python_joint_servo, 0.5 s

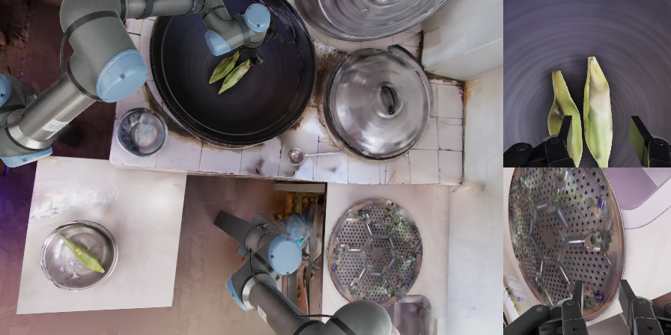R joints -199 -100 -125 -50 132 -7, -99 -902 418, 65 -16 -74, -72 19 -67, 34. L joints -122 -135 -76 -51 85 -14, 574 -65 328, 7 -15 -99, -32 -94 12, 53. Camera 3 2 1551, 17 -23 -96, 47 -83 28
right.servo_j([-3.471, -1.745, -2.174, -0.869, 2.306, -0.123])
right.gripper.move(0.034)
left.servo_j([-2.123, -2.364, -1.322, -0.890, 1.478, -0.250])
left.gripper.move(0.053)

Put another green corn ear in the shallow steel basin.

right.gripper.move(0.035)
left.servo_j([-2.124, -2.449, -1.304, -0.792, 1.470, -0.378])
left.gripper.move(0.049)
